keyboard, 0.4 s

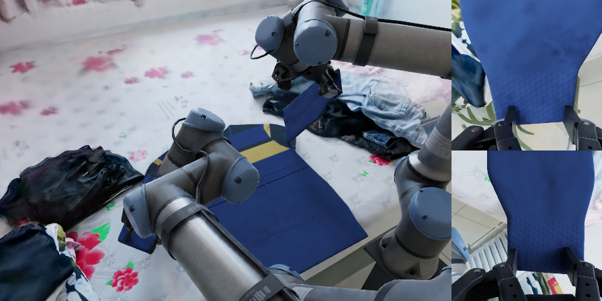R 314 477 834, 70 62 34, -5 -45 89, 51. L -185 622 408, -48 81 -34, 88 44 -21, 51. Camera 866, 0 66 75, 100 0 0

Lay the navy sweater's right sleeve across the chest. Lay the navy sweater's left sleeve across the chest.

R> a22 r3 w3 k1 q2 j1 x40 L> x40
